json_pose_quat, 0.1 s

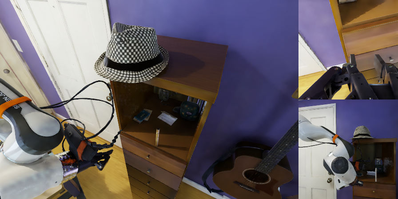R 329 -450 -347, 78 22 -59, 18 -98 -12, 36. Camera 255 -813 202, 50 59 -64, 76 -65 1
{"arm": {"position": [0.329, -0.450, -0.347], "rotation": [0.095, -0.890, -0.056, -0.442], "gripper": 0.036}}

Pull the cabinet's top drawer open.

{"arm": {"position": [0.378, -0.530, -0.383], "rotation": [0.085, -0.879, -0.115, -0.454], "gripper": 0.039}}
